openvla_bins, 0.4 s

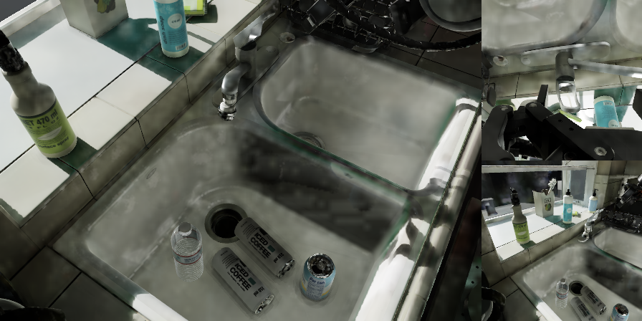R 143 -249 699, -38 23 90, -71 54 -44, 86. Camera 668, 0 -60 -80

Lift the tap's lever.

128 128 128 128 128 128 254
